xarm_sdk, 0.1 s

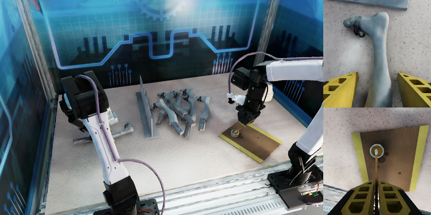R 232 -212 97, 4 2 -100, 40 -92 0, 3. L 376 326 16, 10 -63 -77, -99 -15 -1, 58. Camera -428 303 751, 77 -20 -60, -24 -97 1
right.set_servo_cartesian([232.2, -212.3, 96.9, -179.9, -2.6, 23.3])
right.set_gripper_position(25)
left.set_servo_cartesian([376.1, 325.7, 15.6, -179.0, -39.7, -82.1])
left.set_gripper_position(498)

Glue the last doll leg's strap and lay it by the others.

right.set_servo_cartesian([231.3, -212.2, 94.9, -180.0, -2.2, 23.2])
right.set_gripper_position(0)
left.set_servo_cartesian([372.6, 323.4, 14.7, -180.4, -39.8, -81.4])
left.set_gripper_position(501)
